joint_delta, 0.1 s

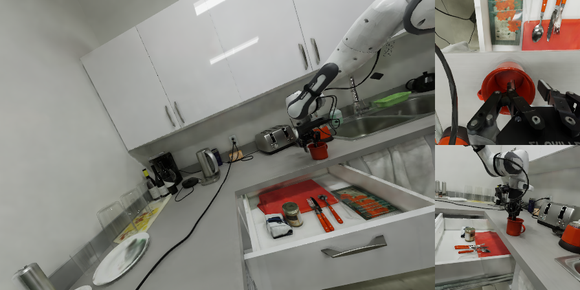R joints -2 36 -20 -90 12 122 24, 656 -224 66, -4 -2 -100, 75 66 -4, 44. Camera 390 633 413, 77 -62 -14, -62 -68 -38

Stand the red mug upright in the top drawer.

R492495508490513522476501
